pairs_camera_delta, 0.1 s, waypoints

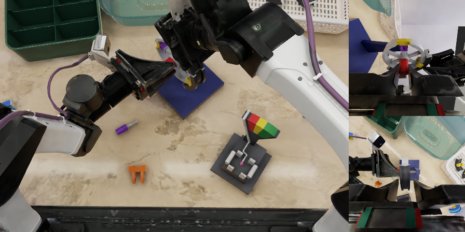R 19 -135 694, -44 -23 87, 74 -64 21, 48. L -15 -103 765, 75 -62 21, -2 -34 -94, 24. Camera 848, -1 -33 -94

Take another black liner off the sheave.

R: position x=+0 y=+3 z=+6 rotation rx=-0.2 ry=+0.0 rz=+0.0 grip=+1 | L: position x=-2 y=-1 z=+2 rotation rx=-0.5 ry=-0.3 rz=-1.1 grip=-14
